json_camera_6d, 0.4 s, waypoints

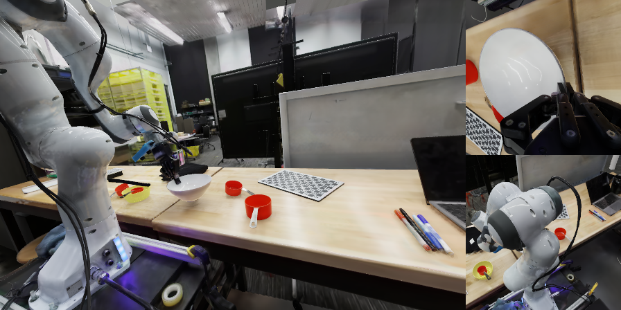R -235 112 782, 45 89 -6, -68 39 62, 6. Camera 337, -13 -97 -23
{"arm": {"position": [-0.235, 0.112, 0.782], "rotation": [-0.575, 0.245, -0.780, -0.680, 0.387, 0.623], "gripper": 0.006}}

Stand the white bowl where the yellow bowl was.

{"arm": {"position": [-0.228, 0.131, 0.787], "rotation": [-0.579, 0.257, -0.774, -0.665, 0.400, 0.630], "gripper": 0.000}}
